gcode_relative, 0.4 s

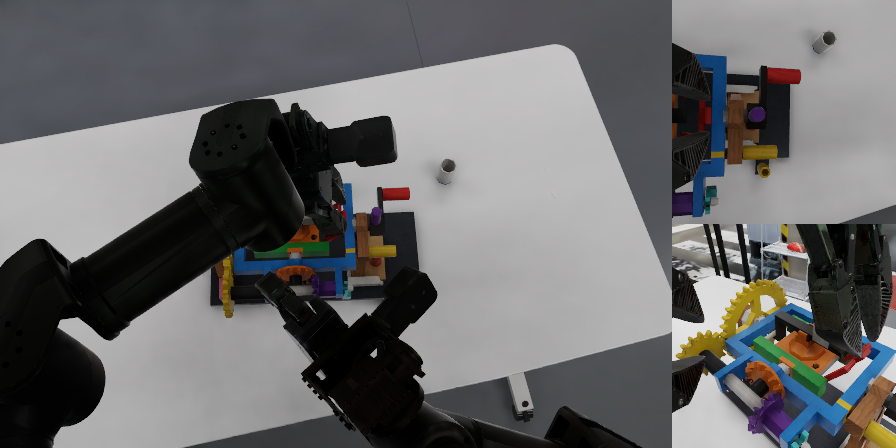R 407 13 225, 65 40 -65, -53 -37 -76, 30. L 512 -99 204, -3 -32 -95, -99 13 -1, 29. Camera 149 -28 1099, 36 -7 -93, -18 -98 0

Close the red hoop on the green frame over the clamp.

T1 G91 G1 X0.0 Y0.0 Z0.0 A0.0 B0.0 C0.0 S30.1
T2 G91 G1 X-0.6 Y-2.7 Z-6.9 A0.0 B0.0 C0.0 S30.3
